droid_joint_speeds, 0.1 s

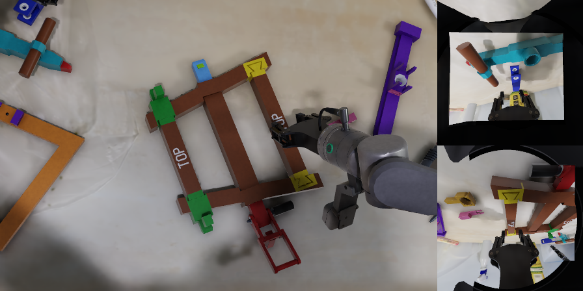R joints 70 42 -93 -114 -62 -26 60, 415 -64 68, 46 19 -87, -38 92 0, 39. L joints -79 50 94 -57 112 -42 25, 615 354 73, 45 -22 -87, 45 89 1, 45. Camera 178 198 848, 24 -18 -96, 1 -98 18

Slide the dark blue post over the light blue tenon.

[0.00, 0.00, 0.00, 0.00, 0.00, 0.00, 0.00, 0.44, 0.01, -0.06, -0.01, 0.16, -0.03, 0.01, 0.02, 0.38]
